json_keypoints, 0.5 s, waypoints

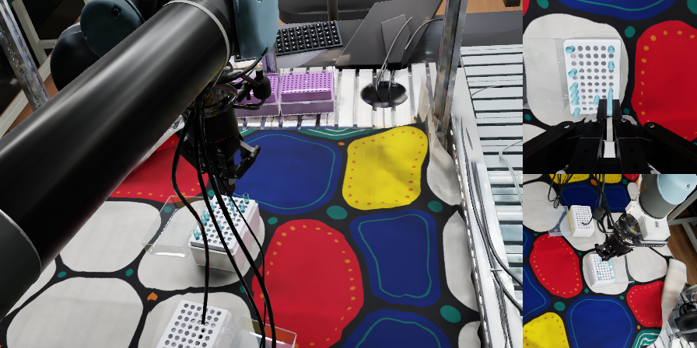R 611 -22 149, 0 0 -100, -19 -98 0, 8. Camera -1 -248 738, 72 20 -66, 14 -98 -13
{"arm": {"points": [611.5, -22.5, 268.7, 613.9, -8.6, 148.7, 608.5, -36.2, 148.7]}}

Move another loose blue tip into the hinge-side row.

{"arm": {"points": [650.9, 21.9, 315.0, 652.4, 31.9, 195.0, 648.6, 12.1, 195.0]}}
